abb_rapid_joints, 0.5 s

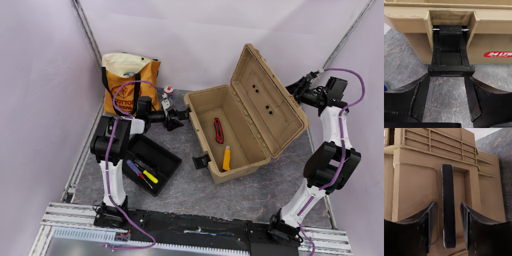R joints -18 113 104 -27 -66 39, 486 -288 303, 59 78 -22, 10 -34 -94, 43. L joints -5 118 64 27 60 22, 461 121 99, 37 -90 -22, -92 -39 3, 58. Camera -144 30 953, 55 3 -84, 9 -100 3
T_ROB_R: MoveAbsJ [-18.3,113.3,104.1,-27.1,-66.1,39.0], vmax, fine, tool0;
T_ROB_R: g_MoveTo 42.7;
T_ROB_L: MoveAbsJ [-4.8,118.3,64.5,26.7,60.4,22.4], vmax, fine, tool0;
T_ROB_L: g_MoveTo 57.9;

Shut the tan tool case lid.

T_ROB_R: g_MoveTo 42.1;
T_ROB_L: MoveAbsJ [-5.2,118.3,64.7,26.9,60.5,22.6], vmax, fine, tool0;
T_ROB_L: g_MoveTo 57.8;
